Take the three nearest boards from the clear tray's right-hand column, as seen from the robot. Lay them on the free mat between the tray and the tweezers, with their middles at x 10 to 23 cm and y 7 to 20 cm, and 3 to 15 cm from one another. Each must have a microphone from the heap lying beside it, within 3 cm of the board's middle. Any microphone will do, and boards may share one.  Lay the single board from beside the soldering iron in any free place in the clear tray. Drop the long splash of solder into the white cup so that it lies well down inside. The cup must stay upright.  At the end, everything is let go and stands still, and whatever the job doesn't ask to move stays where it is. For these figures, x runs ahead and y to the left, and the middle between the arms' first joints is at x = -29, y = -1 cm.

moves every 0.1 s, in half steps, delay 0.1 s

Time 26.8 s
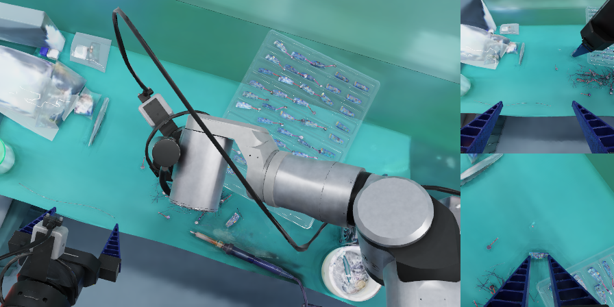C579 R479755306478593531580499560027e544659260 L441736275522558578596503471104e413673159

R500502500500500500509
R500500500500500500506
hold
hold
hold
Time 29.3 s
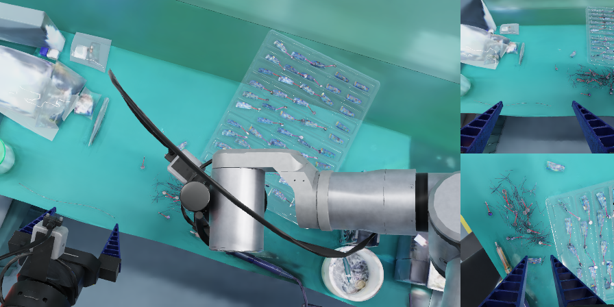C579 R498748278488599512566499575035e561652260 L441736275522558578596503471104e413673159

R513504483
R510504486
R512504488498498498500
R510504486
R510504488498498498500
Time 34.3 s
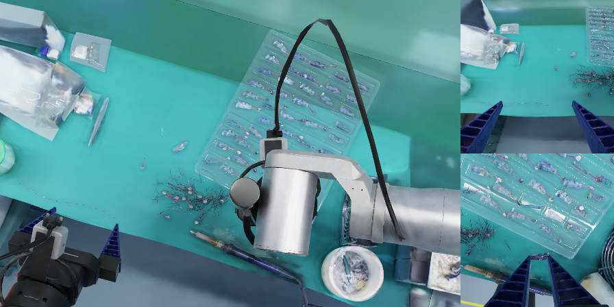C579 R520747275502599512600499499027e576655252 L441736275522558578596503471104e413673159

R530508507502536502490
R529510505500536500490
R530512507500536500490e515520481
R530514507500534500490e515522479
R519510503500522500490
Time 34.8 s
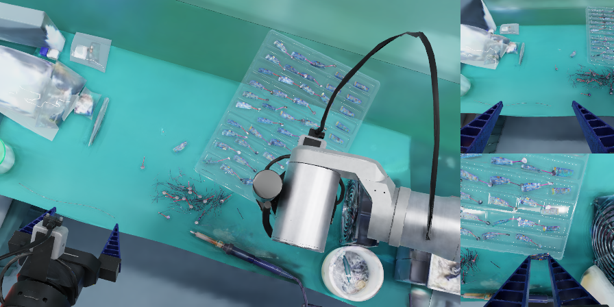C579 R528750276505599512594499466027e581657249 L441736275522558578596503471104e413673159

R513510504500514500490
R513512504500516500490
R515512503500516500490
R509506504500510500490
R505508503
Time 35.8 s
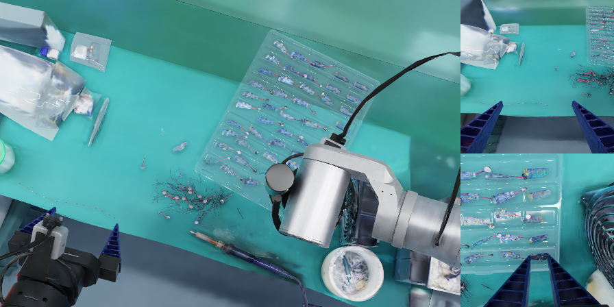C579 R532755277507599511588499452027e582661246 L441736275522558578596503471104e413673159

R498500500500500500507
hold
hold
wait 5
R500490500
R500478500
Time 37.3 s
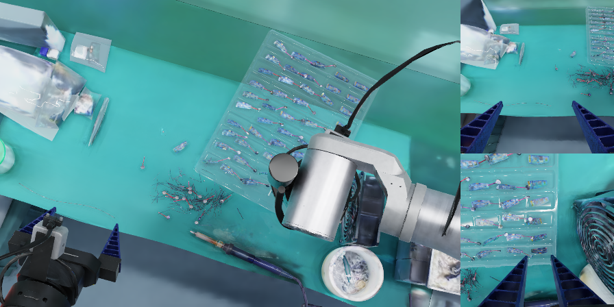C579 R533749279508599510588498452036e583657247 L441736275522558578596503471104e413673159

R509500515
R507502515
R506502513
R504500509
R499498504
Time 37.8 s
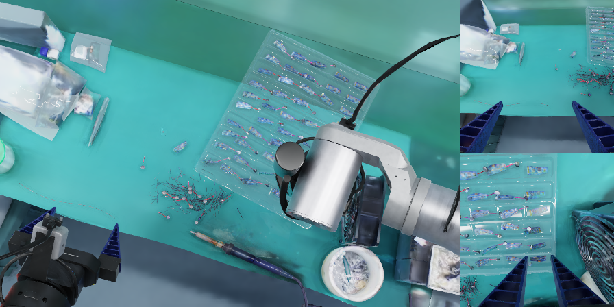C579 R535750282508599510588498452036e583657247 L441736275522558578596503471104e413673159

hold
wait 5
R500510502500484502500
R500518502500470502500
R506516499500482500500
R508516499500490500500
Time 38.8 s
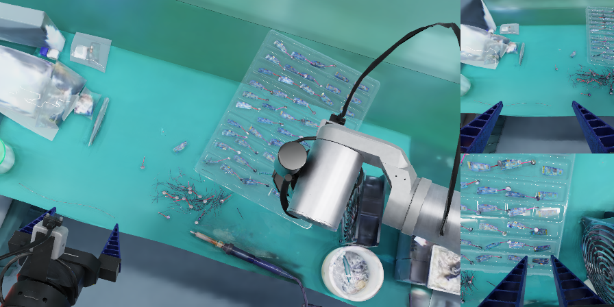C579 R534751283505599512593500463036e583657247 L441736275522558578596503471104e413673159

R506516501500488500500
R508516499500490498500
R506514501
R504516499
R504514499
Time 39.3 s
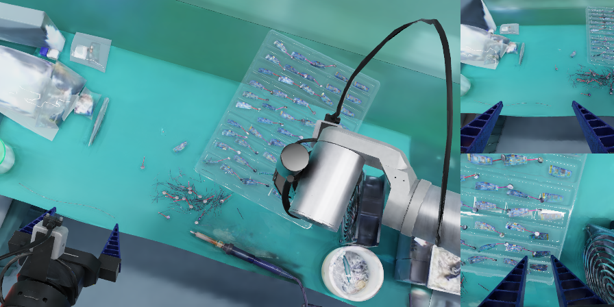C579 R535754284504599513596500470036e583658247 L441736275522558578596503471104e413673159

R504510497
R502508498
R504506497498500500464
R504504497498500500464
R504502497500502498474
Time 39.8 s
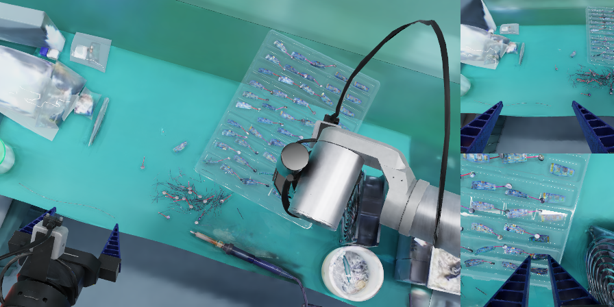C579 R535756284503599512596500471027e582659247 L441736275522558578596503471104e413673159

R504502497500500498474
R504502497500500500474
hold
hold
hold
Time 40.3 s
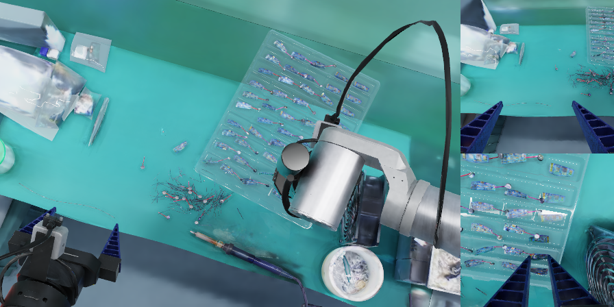C579 R535756284503599512595500470027e582659247 L441736275522558578596503471104e413673159

hold
R502490500
R502480500
R484470511502490500490
R463464523506480501490
R443466533509474503490
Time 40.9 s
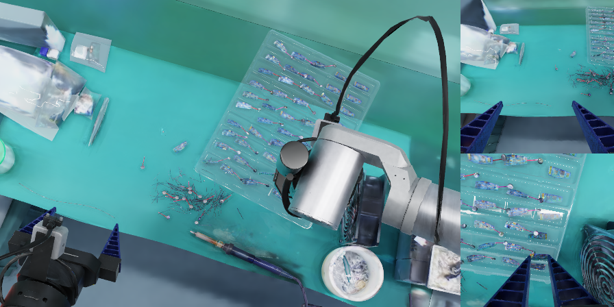C579 R534752284504599513597499474027e582657248 L441736275522558578596503471104e413673159

R437470536511472504490
R452478529509480503490
R453486531506480501490
R442492537509474503490
R448494530507480503490e468512512
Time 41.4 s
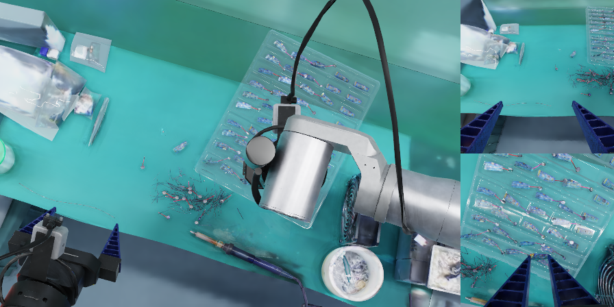C579 R521747291499598519600502496027e575656253 L441736275522558578596503471104e413673159

R452496529506480501490e465514510
R439498535509476503490
R447496532509480503490
R451496531506480501490
R442496537508474501490
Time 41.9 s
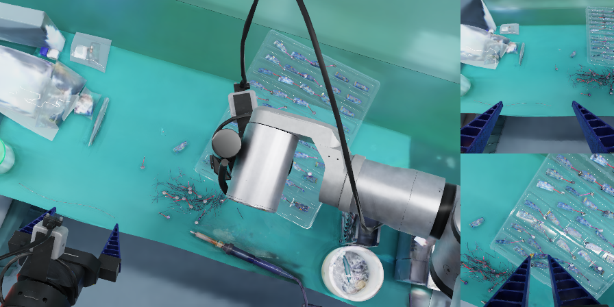C579 R508747298493597524599503516027e565658256 L441736275522558578596503471104e413673159

R448496530507480503490
R451496531507480503490
R442496537509476503490
R448496530509480503490
R452504529506480501490
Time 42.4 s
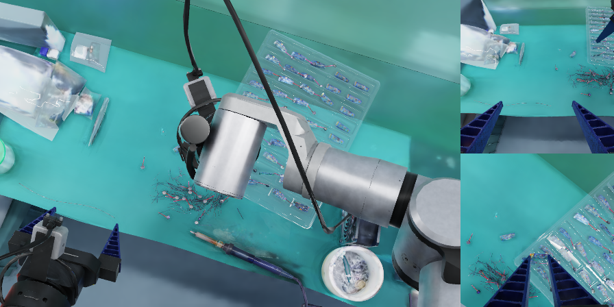C579 R494747306486595528593503537027e554659259 L441736275522558578596503471104e413673159

R449508532508476501490
R452506529507480503490
R467512522504484501490
R473516519504488501490
R476514514504490501490
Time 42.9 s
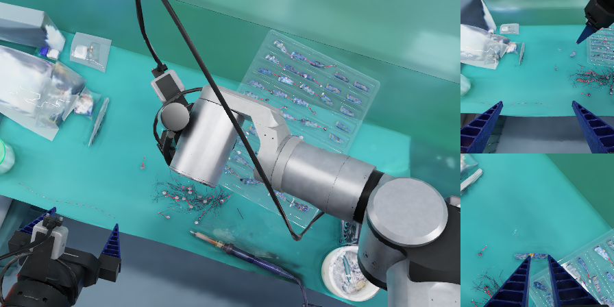C579 R483750312480593530585501553027e545660259 L441736275522558578596503471104e413673159

R482512511504492501490
R483510509502492502490
R487508506502494500490
R491508506
R491510504502498502490
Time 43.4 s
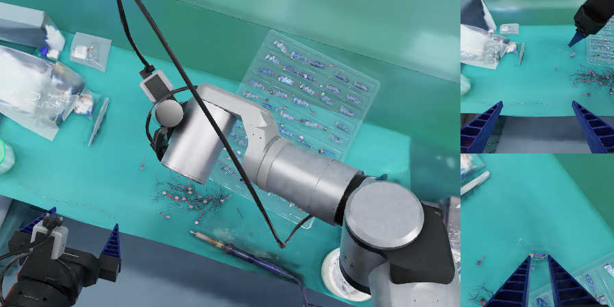C579 R479753314478593530581500559027e540662258 L441736275522558578596503471104e413673159

R493512505
R494512503500496500490
R494504503500498500514
R496500501500500502509
R496498501500500502507
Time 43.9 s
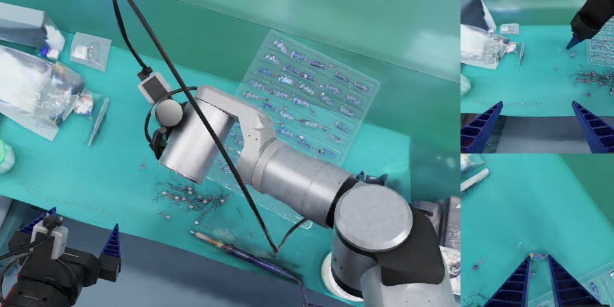C579 R479756315478593530580500560032e538663258 L441736275522558578596503471104e413673159

hold
R499498504
R498498502
R498498502
R496498501
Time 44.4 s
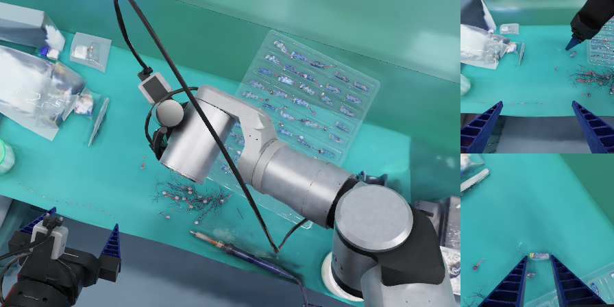C579 R478756315477593530580500560036e539663258 L441736275522558578596503471104e413673159

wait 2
R500488500
R500476500
R519468494498510498500
R538466485496520499500
R553470478494526499500
R556476472492528499500
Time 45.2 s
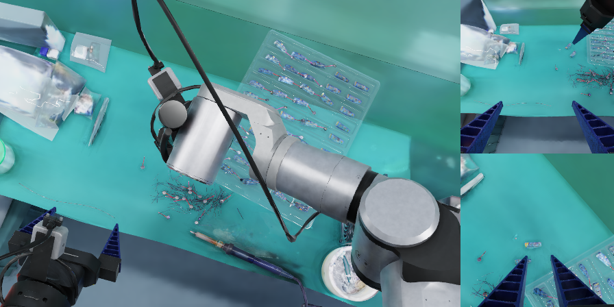C579 R484750313481593530586501551036e545660259 L441736275522558578596503471104e413673159

R541484478494520499500
R543494478494520499500
R556498472491526497500
R551502477493520497500
R546500475494520499500
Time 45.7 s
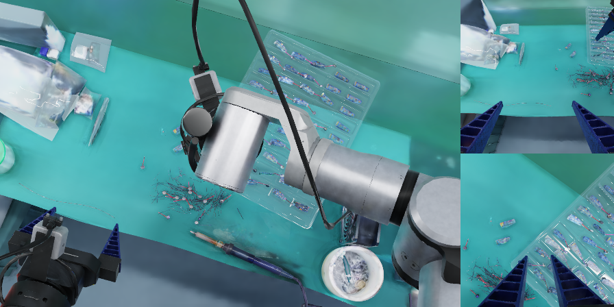C579 R497747307489595528595503530036e556658259 L441736275522558578596503471104e413673159

R560502471492528499500
R553502476494522499500
R548502475494520499500
R558500471492526499500e541512480
R551502477493522497500e533512482
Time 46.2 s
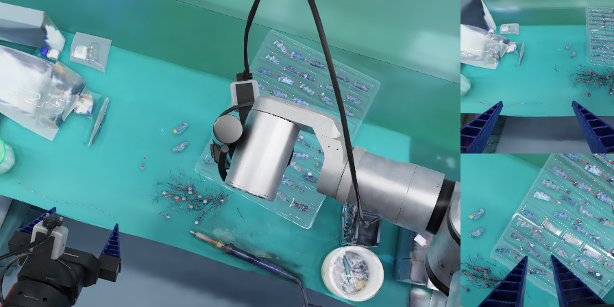C579 R511747301495597524600503509036e566658256 L441736275522558578596503471104e413673159

R549502477494522499500
R558500471492526499500
R553502476492522499500
R539504479494518499500
R539506481496520499500
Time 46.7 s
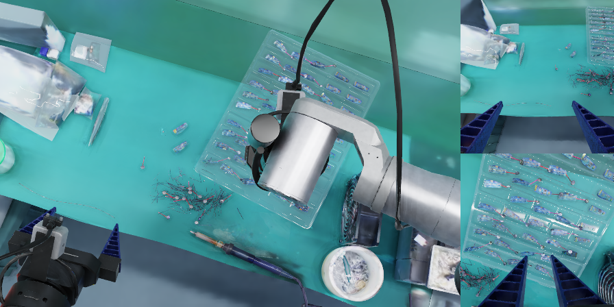C579 R524747295500598518599502488036e575659251 L441736275522558578596503471104e413673159

R539506481496518499500
R530504484496512499500
R524504488496510499500
R520506488496510501500
R517506491498508500500e510512488
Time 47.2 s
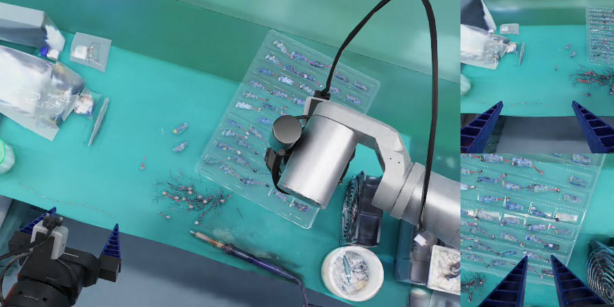C579 R532748291503599514597501475036e579659249 L441736275522558578596503471104e413673159

R515504491498506498500e506512489
R513504492498506498500
R513504494498506500500
R515504493498506500500
R509504494
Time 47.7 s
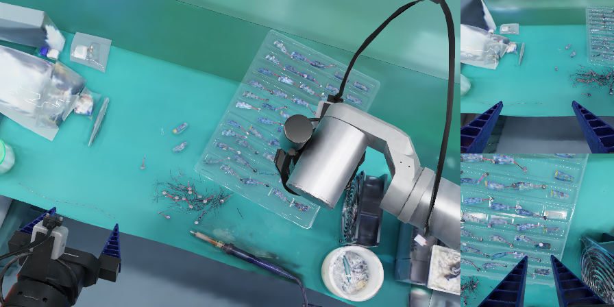C579 R535749290504599513595500469036e581660247 L441736275522558578596503471104e413673159

R503502495
hold
hold
hold
R502512500500504500500
R504520501500506500500
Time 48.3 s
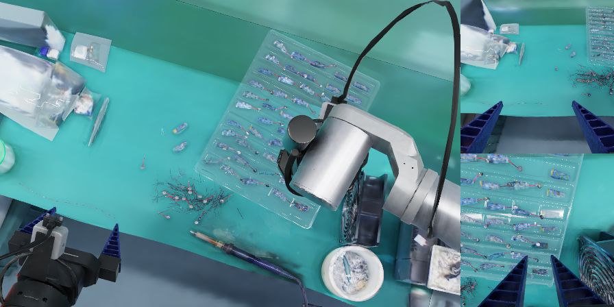C579 R536750289504599512595500468036e582660246 L441736275522558578596503471104e413673159

R504522499498506498500
R502514498
R502512500
R502514500
R500512498
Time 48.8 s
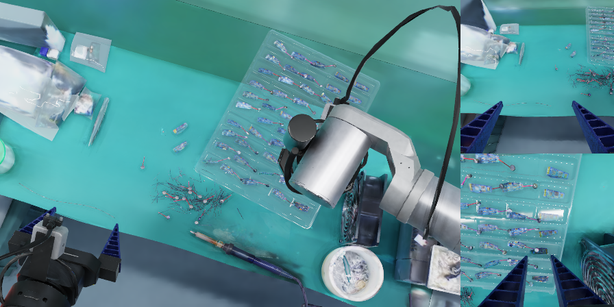C579 R537753290505599512593499464036e581662246 L441736275522558578596503471104e413673159

R500512498
R500514500
R500512500
R500508500
R500506498500500500465
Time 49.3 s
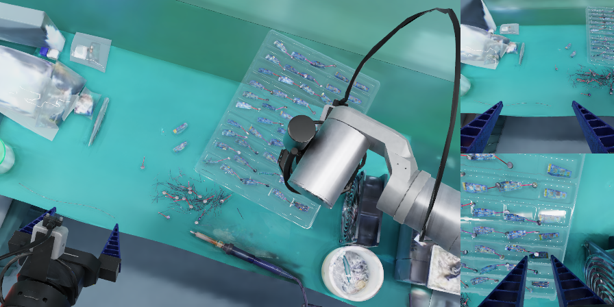C579 R537756290505599511593499464036e580663246 L441736275522558578596503471104e413673159

R500504498500500500465
R500502498500500500474
R500502498500500500474
R500502498500500500474
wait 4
R500490498
R500480498
R478470504502490502490
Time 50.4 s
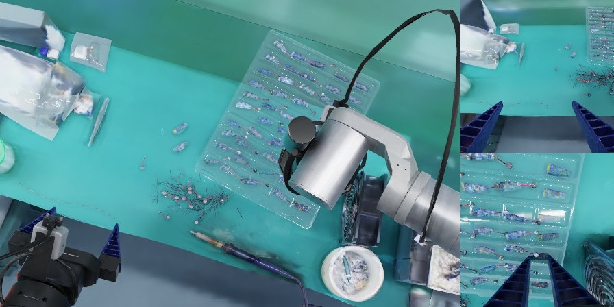C579 R537755290505599512593499464027e580663246 L441736275522558578596503471104e413673159

R457464512506480501490
R440466519508472501490
R435472520511470502490
R450482515509478503490
R448492516506478501490
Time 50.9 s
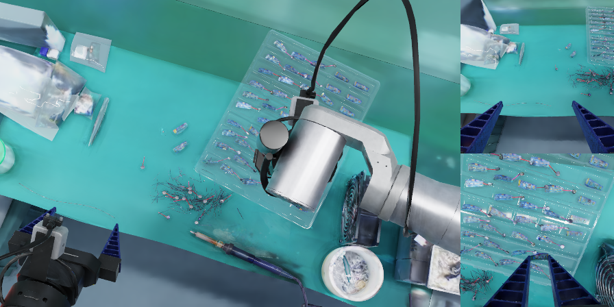C579 R526748293501598518598502482027e576661250 L441736275522558578596503471104e413673159

R436496520508474501490
R442496517508478501490e465514510
R446498518508478501490e465514508
R436500520509474503490
R444500516506478501490
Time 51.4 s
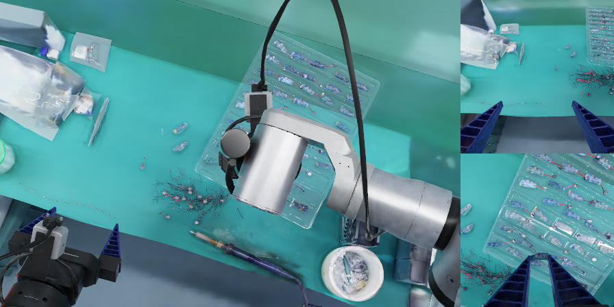C579 R510747297495597525600504504027e568663253 L441736275522558578596503471104e413673159

R446498516506478501490
R437498522510474500490
R444498518508478501490
R446500518506478501490
R439500521508476501490
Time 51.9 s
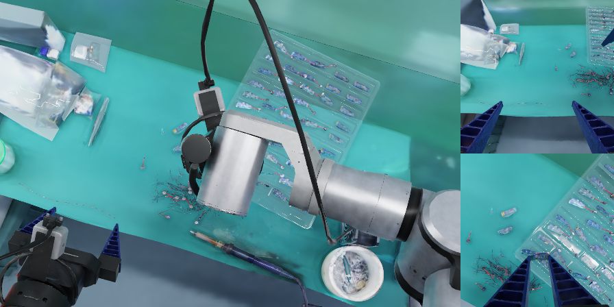C579 R495747302488595529596504526027e558664256 L441736275522558578596503471104e413673159

R444498516508480501490e460508503
R446502518508478501490e462508501
R442508519508476501490
R448508516508478501490
R464514513506482501490
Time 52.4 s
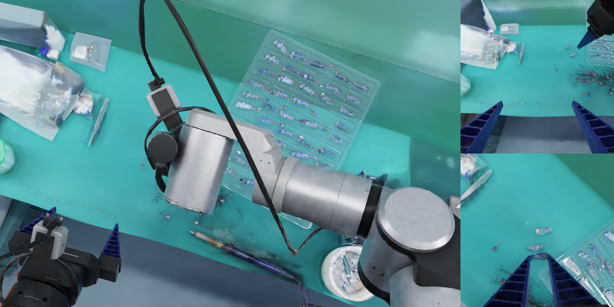C579 R480748306480592533588502547027e547665257 L441736275522558578596503471104e413673159

R472520511504486501490
R475520511504488499490
R481516507504490499490
R485512505502492500490
R489508504
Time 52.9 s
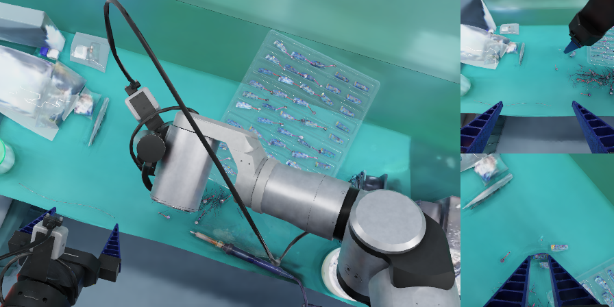C579 R473752308476591534582500557027e541666256 L441736275522558578596503471104e413673159

R492510503502498500490
R494510503502496500490
R496514501
R496514501500498500490
R496510499e494492503
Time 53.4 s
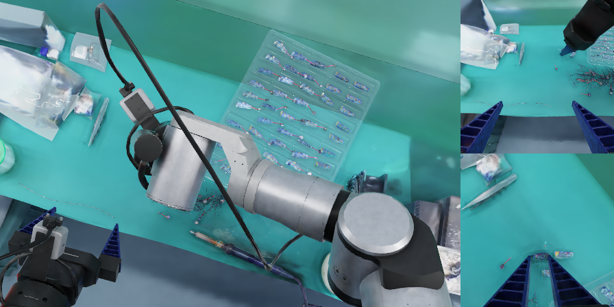C579 R471755309475591534580500560027e538667256 L441736275522558578596503471104e413673159

R498506498500500500514e497490505
R501500504502498500508
R502498502502500500506
R502498502
hold
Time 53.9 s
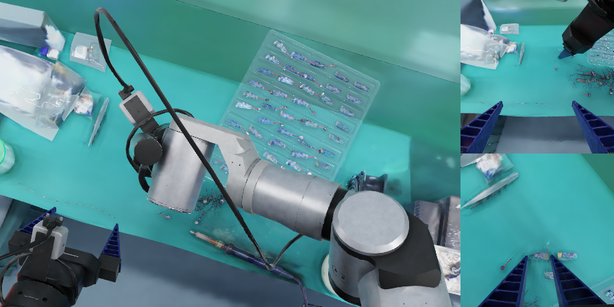C579 R470756309474590534580500560035e538666256 L441736275522558578596503471104e413673159

hold
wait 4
R500488502
R500478500
R499472484498492500482
R500470465496484499482
